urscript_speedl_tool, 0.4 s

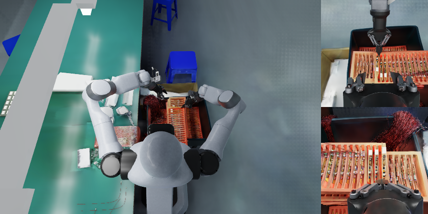R 195 1343 684, -47 88 1, 0 -1 100, 2. L 60 1176 692, 55 83 1, 2 0 -100, 59. Camera 1265, 1 89 46, 100 -1 0

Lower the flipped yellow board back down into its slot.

speedl(in_tool([0.000, 0.001, 0.017, 0.00, -0.43, 0.02]), a=5) # right
rq_move(255) # right
speedl(in_tool([0.000, 0.000, 0.000, 0.00, 0.00, 0.00]), a=5) # left
rq_move(86) # left
